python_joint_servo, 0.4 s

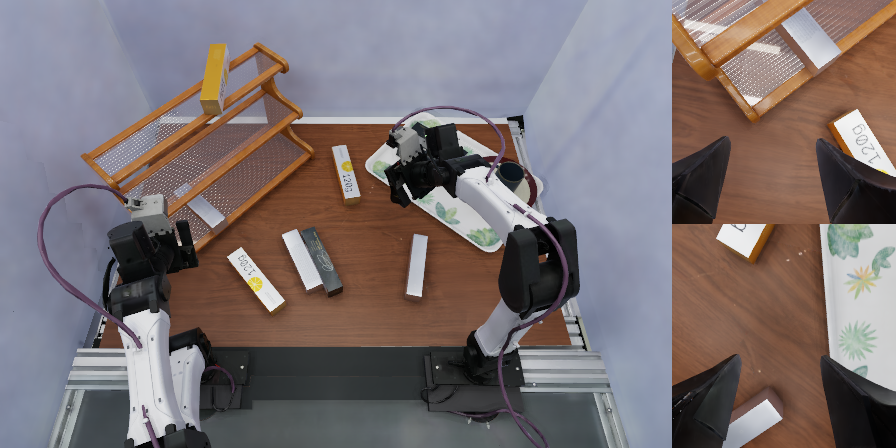R joints 16 97 74 -29 -18 -21, 400 -154 142, 48 45 -75, 68 -74 -1, 66. L joints 19 35 35 -35 7 5, 222 364 174, 81 15 -57, 18 -98 0, 69. Camera -168 16 966, 49 -1 -87, 0 -100 1
right.servo_j([0.278, 1.689, 1.297, -0.504, -0.316, -0.367])
right.gripper.move(0.066)
left.servo_j([0.327, 0.611, 0.610, -0.607, 0.126, 0.093])
left.gripper.move(0.069)

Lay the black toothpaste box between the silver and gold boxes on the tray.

right.servo_j([0.634, 1.401, 0.957, -0.285, 0.048, 0.029])
left.gripper.move(0.070)
